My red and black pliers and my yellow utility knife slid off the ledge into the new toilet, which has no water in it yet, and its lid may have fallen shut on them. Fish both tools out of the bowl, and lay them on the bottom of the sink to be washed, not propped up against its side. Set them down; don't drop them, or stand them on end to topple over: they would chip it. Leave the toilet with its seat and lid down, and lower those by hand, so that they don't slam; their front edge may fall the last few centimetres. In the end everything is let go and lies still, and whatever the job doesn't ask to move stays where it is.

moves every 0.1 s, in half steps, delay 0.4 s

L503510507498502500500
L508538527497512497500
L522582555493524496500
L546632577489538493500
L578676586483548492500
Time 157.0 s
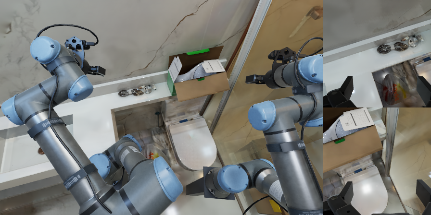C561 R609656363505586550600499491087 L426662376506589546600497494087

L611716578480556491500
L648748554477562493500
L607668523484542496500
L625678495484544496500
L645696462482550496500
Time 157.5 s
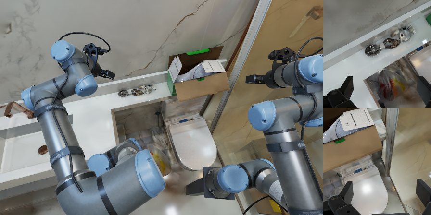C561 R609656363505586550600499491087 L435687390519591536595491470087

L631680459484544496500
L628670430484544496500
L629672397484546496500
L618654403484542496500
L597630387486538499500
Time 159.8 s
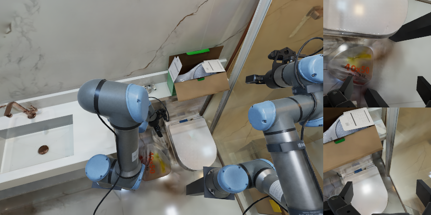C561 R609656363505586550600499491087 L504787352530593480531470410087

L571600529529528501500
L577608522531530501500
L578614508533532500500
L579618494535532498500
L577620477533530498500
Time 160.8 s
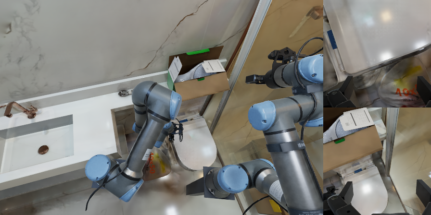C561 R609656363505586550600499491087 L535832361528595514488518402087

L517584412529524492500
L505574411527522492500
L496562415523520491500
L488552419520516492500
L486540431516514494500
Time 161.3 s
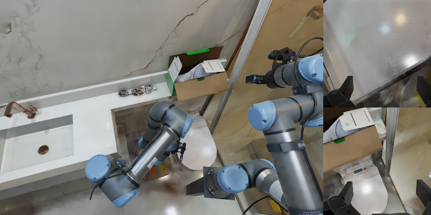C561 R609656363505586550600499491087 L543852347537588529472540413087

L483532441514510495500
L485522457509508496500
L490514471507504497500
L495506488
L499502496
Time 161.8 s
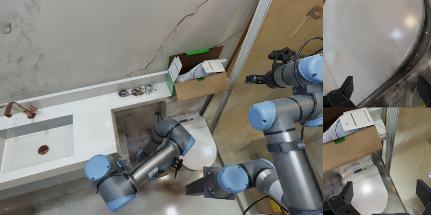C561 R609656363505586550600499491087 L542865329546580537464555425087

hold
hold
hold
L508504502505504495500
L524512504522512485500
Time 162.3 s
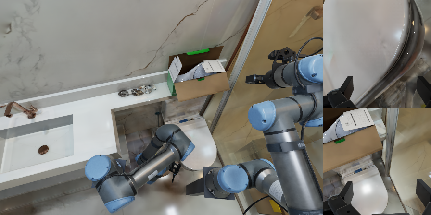C561 R609656363505586550600499491087 L540867325548578539463559428087

L535518500546520470500
L528514484563526459500
L504504464568524457500
L482494453560518463500
L477492460543510473500
L483494477521506489500
L494498492505502497500
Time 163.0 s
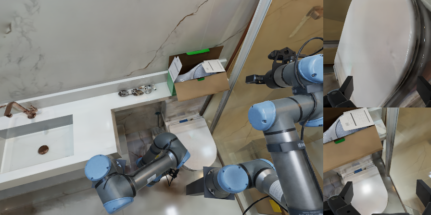C561 R609656363505586550600499491087 L546869324567554551469583453087

hold
hold
hold
hold
R502504499499500498500
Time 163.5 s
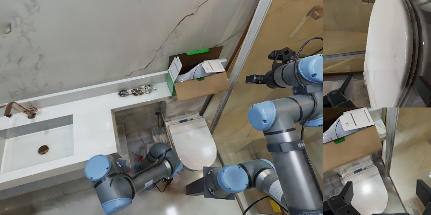C561 R609656363505586550600499491087 L542868318577530556480595476087

R509516496493500494500
R519536488487500487500
R529556480478500480500
R542570471470498470500
R552576463463496465500
R562580455457492457500
R570576447452490452500
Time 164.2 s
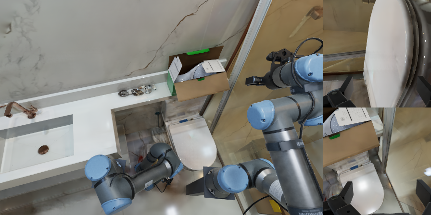C561 R612660362510588546599494491087 L543868318577530557480595476087

R579568443447484444500
R586554440443480439500
R589536445439474436500
R588516451436468433500
R584496465434462433500
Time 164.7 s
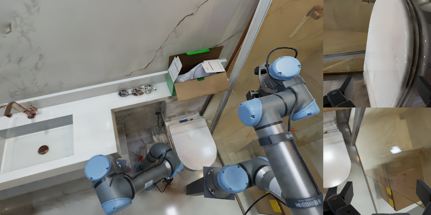C561 R627678351541590515591458505087 L543868318577530557480595476087

R576478481430456432500
R566466501428452431500
R550458522425448433500
R533456545425444435500
R514460563424442439500
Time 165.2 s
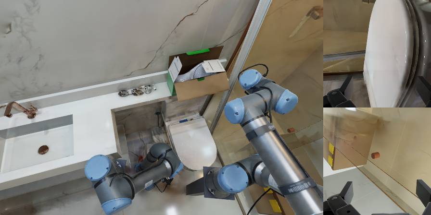C561 R644681341577563493558434548087 L543868318577530557480595476087

R496470579423440443500
R478484585424440449500
R462500590425440453500
R451516587426442458500
R446532582427446460500
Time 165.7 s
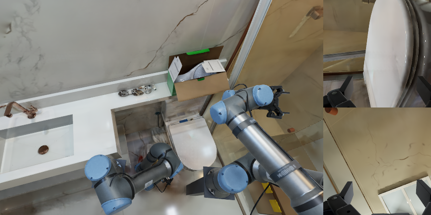C561 R653672349598515509497462593087 L543868318577530557480595476087

R442544571430450465500
R441554556436456468500
R444558544442460474500
R451558534447466479500
R460552523455472483500
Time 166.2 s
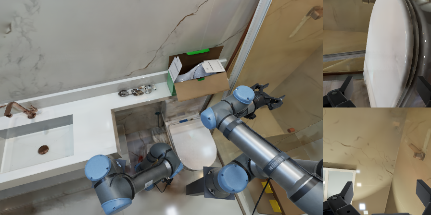C561 R644674368587499549453526584087 L543868318577530557480595476087

R466546514462478485500
R476536507474484490500
R485522503483490494500
R494510501492496498500
hold
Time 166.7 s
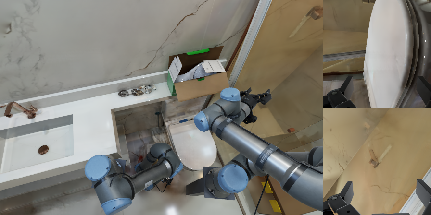C561 R633686377571510570442565549087 L543868318577530557480595476087

hold
hold
hold
R497504503
R493516511495498497500
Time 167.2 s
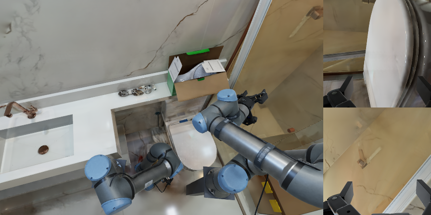C561 R631690378567515573442571539087 L543868318577530557480595476087

R489536520487494493500
R487558530480492491500
R485580538474490490500
R481602545468488486500
R480622549463484483500
R480642549459480482500
R485662546455478481500
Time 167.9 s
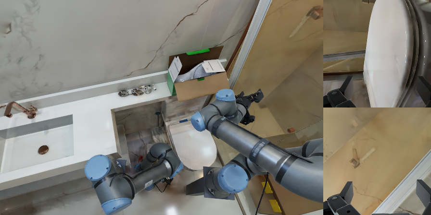C561 R628697381565519574443577530087 L543868318577530557480595476087

R488680540451474480500
R493696531449472480500
R495706519449468480500
R501716504449464480500
R505724489451460480500
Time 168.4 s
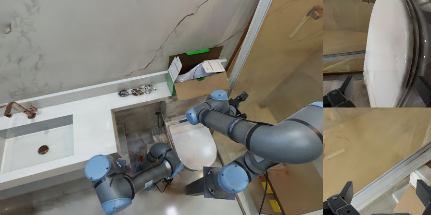C561 R624728392557533575452588497087 L543868318577530557480595476087

R507728469451458482500
R508728450454456485500
R508720430456454487500
R504712415460452488500
R500700397463452489500
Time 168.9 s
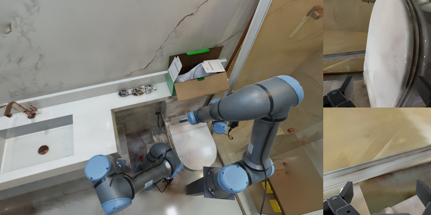C561 R623775394544554571473584452087 L543868318577530557480595476087

R495688384469450493500
R491670373472452495500
R485654363476452498500
R479634362480456497500
R475616364485458501500
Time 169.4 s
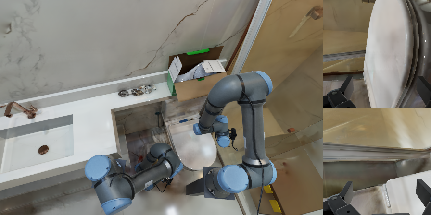C561 R623823377525573564505565424087 L543868318577530557480595476087

R469596369489460502500
R468578375491464502500
R469562390494468501500
R471548405496474501500
R476534420498480501500
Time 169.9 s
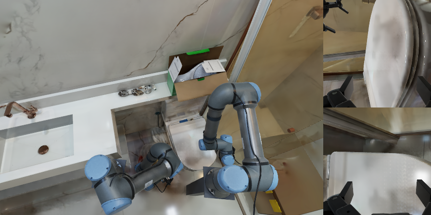C561 R619855347504583556534552421087 L543868318577530557480595476087

R479524442500486502500
R487512466500492502500
R494506484
R499500496
hold
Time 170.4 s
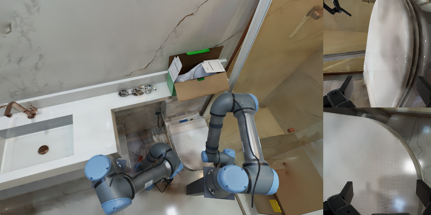C561 R612867325491585552550549429087 L543868318577530557480595476087

hold
hold
R502510500
R502522500
R502532500
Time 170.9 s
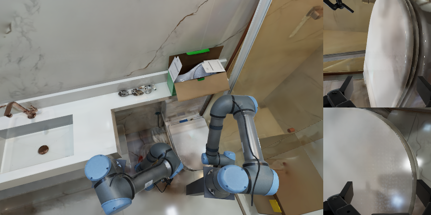C561 R611868322489585552551550430087 L543868318577530557480595476087

R500532498
R500532498
R500530498
R500522500
R500520500
R500518500
R500522500
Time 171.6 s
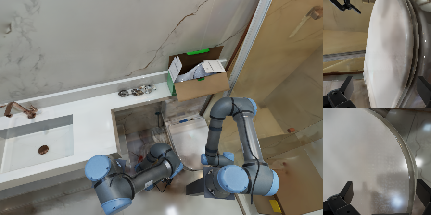C561 R611875322489585552551550430087 L543868318577530557480595476087

R500518500
R500518500
R500516500
R500516500
R500512500
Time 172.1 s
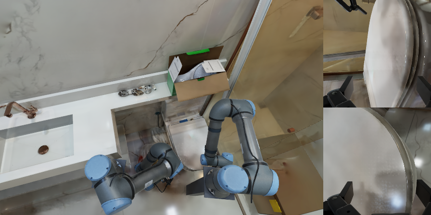C561 R611879322489585552551550430087 L543868318577530557480595476087

R500510500
R498508500
R498510501502500500500
R498510501
R500510502
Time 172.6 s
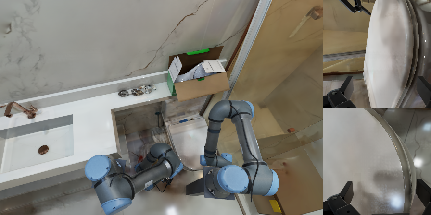C561 R611882322489585552551550430087 L543868318577530557480595476087

R500508502
R500506502
R500506502
R500504500
R500504500
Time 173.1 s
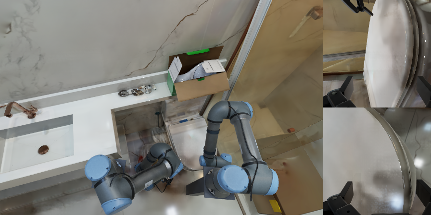C561 R611884322489584553551550430087 L543868318577530557480595476087

R500506500
R500506500502500500500
R500508502
R498506501
R498506501
R500506502
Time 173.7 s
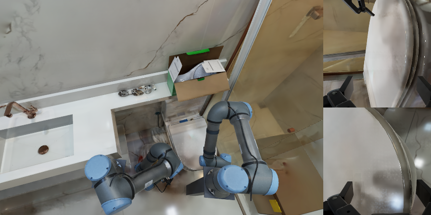C561 R611885323489584553551550430087 L543868318577530557480595476087

R500506502
R500506500
hold
hold
hold
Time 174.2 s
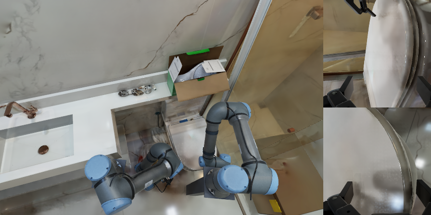C561 R611887323489584554551551431087 L543868318577530557480595476087

hold
R500500502501500502500
R497498503
R497498505503498505500
R496498507
R498500508
R496500507502500500500
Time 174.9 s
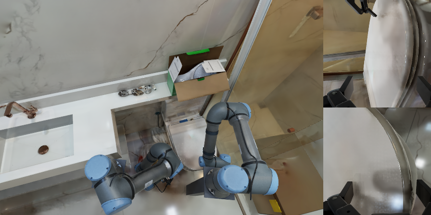C561 R610887323488583554550552431087 L543868318577530557480595476087

R496498507
R497498505503500503500
R498498501
R497500503
R496500507
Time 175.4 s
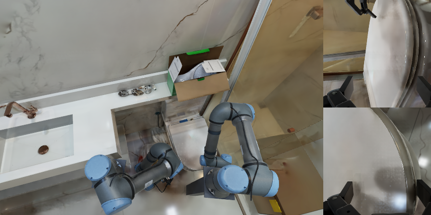C561 R610887324486582555550554432087 L543868318577530557480595476087

R496498507502500500500
R500500500500500500500
hold
R502500499
hold
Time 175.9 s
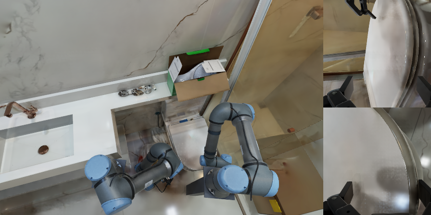C561 R609887325486582556549555432088 L543868318577530557480595476087

hold
hold
hold
R499498504500500498500
R501496502499502496500
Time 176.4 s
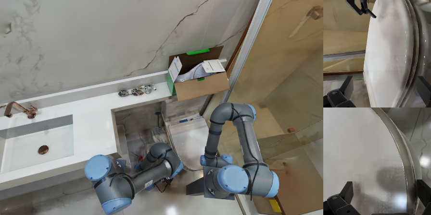C561 R609887324486582556549555432087 L543868318577530557480595476087

R500494500
R500494498
R500492498
R499490498
R500488500
R498488501
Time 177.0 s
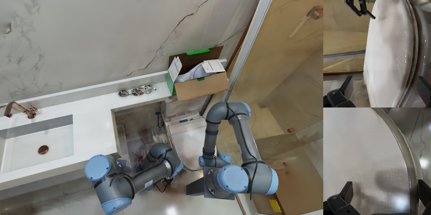C561 R610886325488582555550553432087 L543868318577530557480595476087

R499488504
R499486504
R499484504
R499482504
R499484504
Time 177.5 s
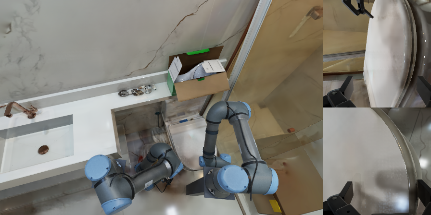C561 R610885324488583555550553431087 L543868318577530557480595476087

R499484504
R499484504
R499482504
R499482504
R499480504
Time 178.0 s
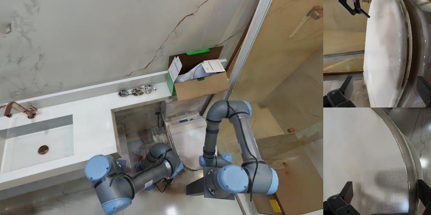C561 R610881324488583555550553431087 L543868318577530557480595476087

R499486504
R499492504
R499498504
R499498504
R499498504
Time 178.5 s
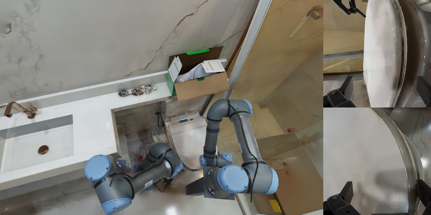C561 R610878324488583555550553431087 L543868318577530557480595476087

R499498504
R499498504
hold
L507508506502500500475
L514514510502500500475
L519520515502500500476
R499498504 L518522512500500500492
L518522512
L518522512
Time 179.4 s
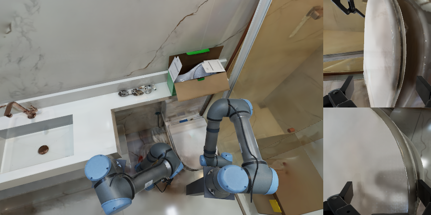C561 R610878324488583555550553431087 L543868319577530557480595477078

L517522514502500500500
L517522514
R499498504 L510516509
L510512509
L510510509
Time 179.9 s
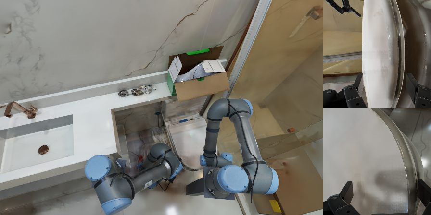C561 R610878324488583555550553431087 L548873322577529557480595477062

R499498504 L514510511
L512510509
L510508511
L510508509
R499498504 L508506508
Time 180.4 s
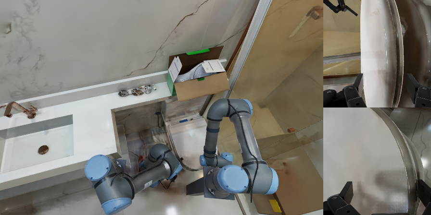C561 R610878324488583555550553431087 L551875324577529557480596478062

R499498504 L505506505
L503504505
L505504505
R499498504 L507506506
L507504506
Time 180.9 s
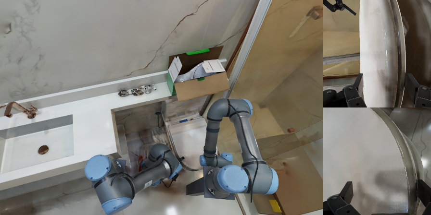C561 R610878324488583555550553431087 L554877326577529557480596478062

R499498504 L505504505
L503504505
L505504505
L501498502
L500492502496500501500
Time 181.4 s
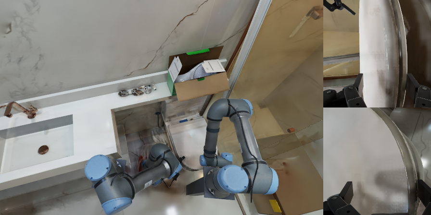C561 R610878324488583555550553431087 L556877328577529557480596478062

L498486500
L500486502494500499500
L500490502
L501492502
L501494502
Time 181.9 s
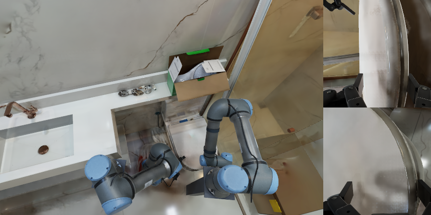C561 R610878324488583555550553431087 L556877328577530557480595477062

L501496502
L501496502
L501496502
L501496502
L501496502
R503502497498500500500 L501496502
R506502493497500497500 L501496502
R509500488495500497500 L501496502
R510498486493500496500 L501496502
R508486485493500496500 L501496502
R507478489495500497500 L501496502
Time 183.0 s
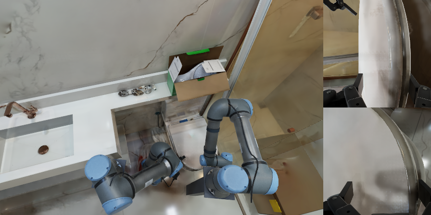C561 R610877325488583555550553431087 L556876328577531556480595475062

R504454493 L501496502
R503440497 L501496502
R499418498 L501496502
R498412501502500500500 L501496502
R498440501 L501496502
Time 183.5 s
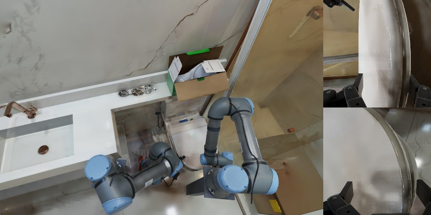C561 R611875323490585552551549430087 L556876328577531556480595475062

R500474500 L501496502
L501496502
L501496502
L501496502
L501496502
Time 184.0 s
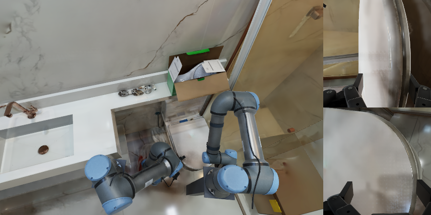C561 R611859323490585552551550430087 L556876328577531556480595475062

L501496502
L501496502
R503500505 L501496502
R508494516500504500500 L501496502
R515486539500510500500 L501496502
R521474560502518499500 L501496502
R528464581503524497500 L501496502
R531450596505530497500 L501496502
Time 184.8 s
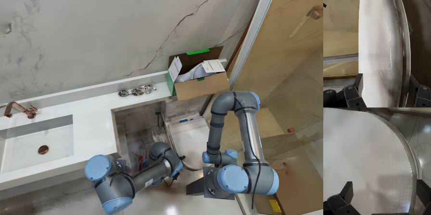C561 R611859323490585552551549430087 L556876328577531556480595475062

R534436609507534497500 L501496502
R532420623513538499500 L501496502
R531402631515542499500 L501496502
R526382632518546502500 L501496502
R520362632522548503500 L501496502
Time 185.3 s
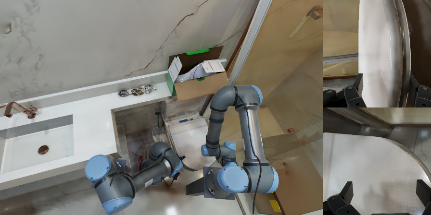C561 R617852339500584554540550423087 L556876328577531556480595475062

R515344627528550505500 L501496502
R510326622532550505500 L501496502
R505310610537550509500 L501496502
R500296595540550512500 L501496502
R496288577544548515500 L501496502
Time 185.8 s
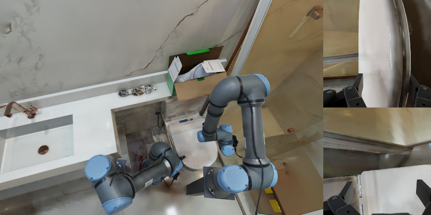C561 R624827367520576561512560421087 L556876328577531556480595475062

R494280560548546515500 L501496502
R494276542550544516500 L501496502
R495276521553542519500 L501496502
R499282504553538521500 L501496502
R503292488553534521500 L501496502
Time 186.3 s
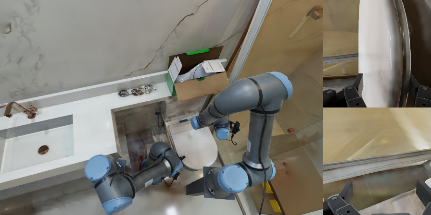C561 R625783389541559570479580444087 L556876328577531556480595475062

R508302475551530520500 L501496502
R510316465551526520500 L501496502
R514334458548524522500 L501496502
R517354455545520519500 L501496502
R517374455539516517500 L501496502
